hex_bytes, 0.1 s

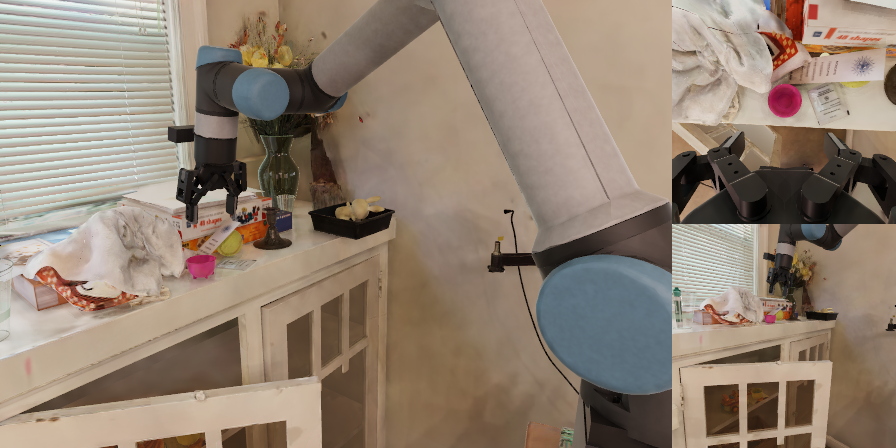R -236 225 910, -13 99 10, 60 0 80, 85. Camera 359, 0 26 97, 100 0 0

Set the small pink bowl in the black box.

800800800806803808003
